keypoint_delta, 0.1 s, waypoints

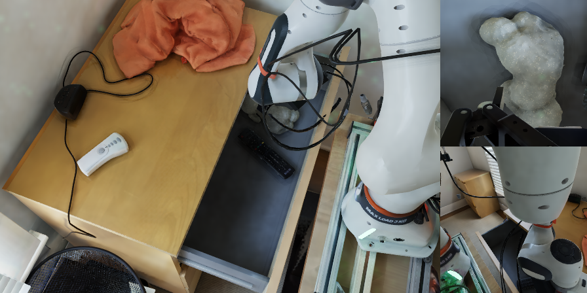R 166 1139 744, -7 100 5, -67 -1 -74, 88. Camera 1001, 0 89 46, 100 0 0

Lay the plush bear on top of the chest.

R499546508498499496502500505
